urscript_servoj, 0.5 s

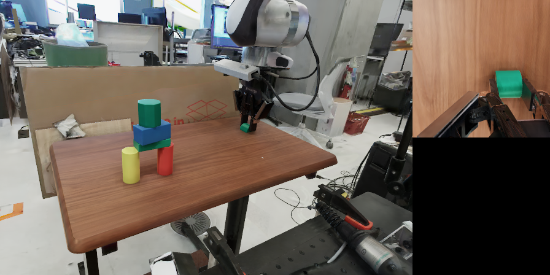R joints -15 41 1 -97 -3 139 74, 655 -160 18, 0 0 -100, 100 8 0, 29. Camera 115 317 268, 78 -49 -39, -50 -86 8
servoj([-0.2610, 0.7206, 0.0213, -1.6983, -0.0458, 2.4297, 1.2851])
rq_move(166)

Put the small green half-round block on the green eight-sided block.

servoj([-0.2417, 0.5742, 0.0272, -1.7610, -0.0431, 2.3464, 1.3067])
rq_move(255)
